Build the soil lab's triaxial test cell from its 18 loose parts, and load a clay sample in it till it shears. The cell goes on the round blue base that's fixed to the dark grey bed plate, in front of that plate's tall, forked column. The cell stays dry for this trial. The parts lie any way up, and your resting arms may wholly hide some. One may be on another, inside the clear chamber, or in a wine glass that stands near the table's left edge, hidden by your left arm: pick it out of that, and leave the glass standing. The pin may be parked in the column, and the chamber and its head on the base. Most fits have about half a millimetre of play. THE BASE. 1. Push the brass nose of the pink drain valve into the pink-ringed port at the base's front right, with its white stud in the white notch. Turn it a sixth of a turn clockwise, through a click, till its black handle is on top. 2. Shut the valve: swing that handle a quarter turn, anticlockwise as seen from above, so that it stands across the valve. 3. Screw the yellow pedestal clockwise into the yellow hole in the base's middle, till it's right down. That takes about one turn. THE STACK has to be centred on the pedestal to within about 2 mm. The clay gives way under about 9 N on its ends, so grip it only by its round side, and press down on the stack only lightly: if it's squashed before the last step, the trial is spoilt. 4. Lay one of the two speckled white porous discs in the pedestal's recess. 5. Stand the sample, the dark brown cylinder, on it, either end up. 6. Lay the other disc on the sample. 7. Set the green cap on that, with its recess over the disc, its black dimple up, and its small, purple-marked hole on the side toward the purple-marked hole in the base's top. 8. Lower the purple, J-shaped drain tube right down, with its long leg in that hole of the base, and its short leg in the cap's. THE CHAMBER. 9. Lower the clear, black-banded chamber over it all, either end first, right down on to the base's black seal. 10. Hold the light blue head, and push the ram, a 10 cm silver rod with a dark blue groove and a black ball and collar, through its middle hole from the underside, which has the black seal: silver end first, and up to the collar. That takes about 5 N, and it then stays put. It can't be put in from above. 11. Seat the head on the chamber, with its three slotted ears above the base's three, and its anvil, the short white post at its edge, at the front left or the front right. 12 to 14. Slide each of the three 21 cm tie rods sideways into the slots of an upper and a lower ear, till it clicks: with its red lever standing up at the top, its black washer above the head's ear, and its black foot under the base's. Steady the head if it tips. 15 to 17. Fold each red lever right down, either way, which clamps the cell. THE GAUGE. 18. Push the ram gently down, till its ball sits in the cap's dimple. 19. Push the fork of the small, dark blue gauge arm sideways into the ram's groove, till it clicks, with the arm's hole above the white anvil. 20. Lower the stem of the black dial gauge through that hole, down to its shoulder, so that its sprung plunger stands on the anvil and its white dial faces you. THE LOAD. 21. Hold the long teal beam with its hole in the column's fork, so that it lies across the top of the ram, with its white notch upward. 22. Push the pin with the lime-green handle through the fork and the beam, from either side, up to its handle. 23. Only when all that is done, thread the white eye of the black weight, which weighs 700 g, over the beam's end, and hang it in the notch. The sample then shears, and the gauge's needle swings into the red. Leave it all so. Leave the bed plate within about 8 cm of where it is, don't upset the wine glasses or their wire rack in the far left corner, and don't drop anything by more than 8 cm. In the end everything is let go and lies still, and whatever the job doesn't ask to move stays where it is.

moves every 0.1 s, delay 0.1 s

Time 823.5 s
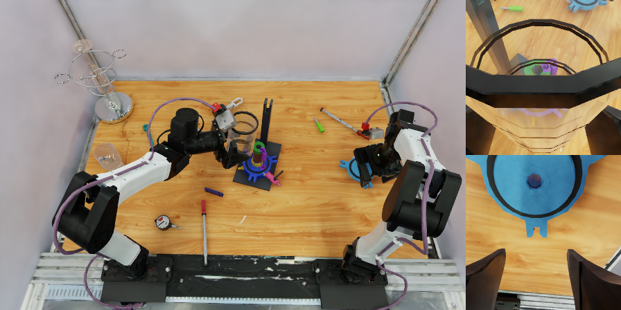C559 R606725356498599514599500515066 L511694375592525529531495405078

L542456521514501488490
L529464513511502490490
L521470508509503492490
L515466506509502491490
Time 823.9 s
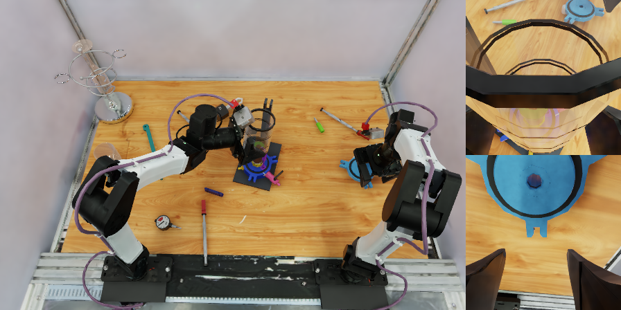C559 R606725356498599514599500515066 L519696377593525526529495404078

L512462506510502490490
L511458507510502490490
L511457507511501490490
L511457507511501490490
L511457507511501490490
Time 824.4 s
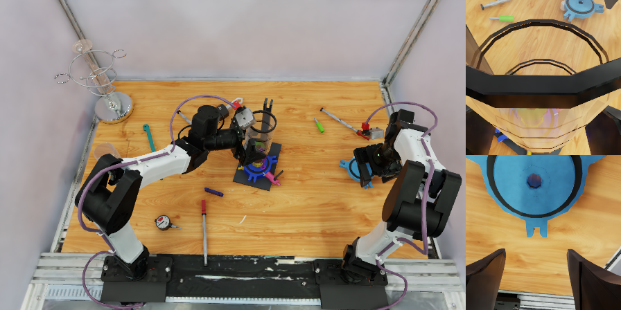C559 R606725356498599514599500515066 L520697377593525526528494404078

L510460507510501490490
L507466505509501492490
L504476503507501494490
L502486500504501496490
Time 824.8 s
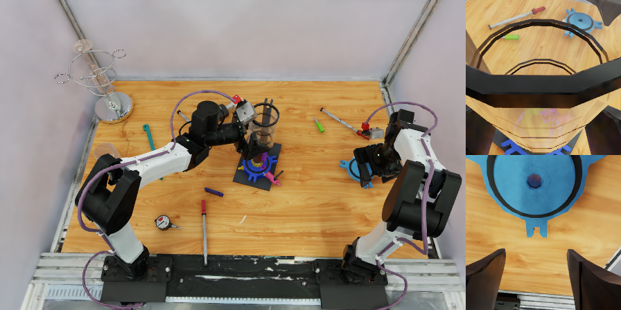C559 R606725356498599514599500515066 L522689379595517527528499404078

L501491499503501498490
L500494498
L499497498
L499498499
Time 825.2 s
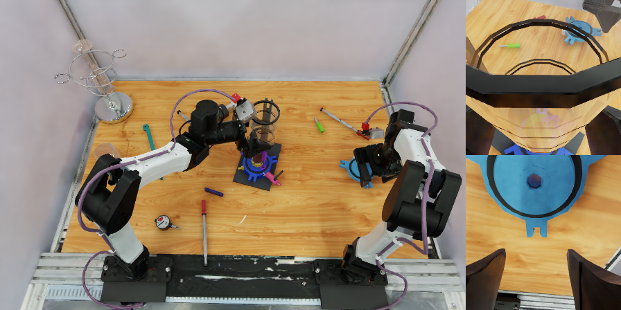C559 R606725356498599514599500515066 L523687379595515527527500404078

L499498499
L499498499
L499498499
hold
hold
